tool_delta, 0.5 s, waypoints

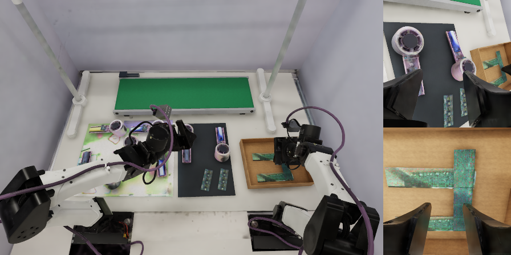R 366 797 343, -1 88 48, 100 -1 4, 44. L -11 695 386, 50 40 77, 80 -55 -23, 57. Camera 851, 1 86 52, 100 -2 0

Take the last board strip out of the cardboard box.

R500519496503497498499 L504508494496503495499
